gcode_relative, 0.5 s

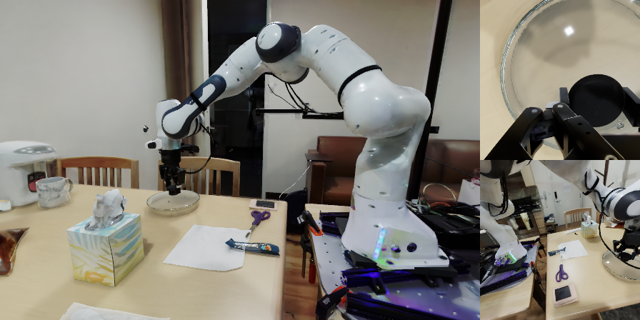R 650 -256 71, 0 0 -100, -87 49 0, 56. Camera 233 599 408, 17 -96 -23, -99 -17 1

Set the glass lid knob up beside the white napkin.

G91 G1 X-41.1 Y12.2 Z32.8 A0.0 B-0.1 C-0.1 S14.9
